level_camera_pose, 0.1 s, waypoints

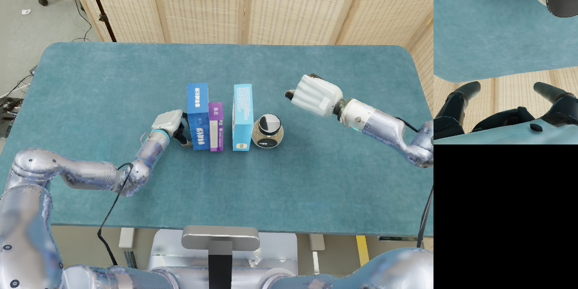R 241 656 482, 22 77 60, -94 0 35, 67, tips 3 89 122, -9 146 136, -17 81 89, -32 82 77, -48 76 69. L -97 829 463, 70 71 -1, -2 3 100, 47, tips 12 89 123, 30 133 142, 39 79 103, 47 79 80, 66 76 77. Camera 849, -1 89 46, 100 1 0
R560664371522577560406500535067t500500500i500500500m500500500r500500500l500500500 L476707366570571499498503600047t500500500i500500500m500500500r500500500l500500500

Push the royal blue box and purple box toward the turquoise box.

R560664370522577560406500535074t500501499 L480708365571571499498504600045
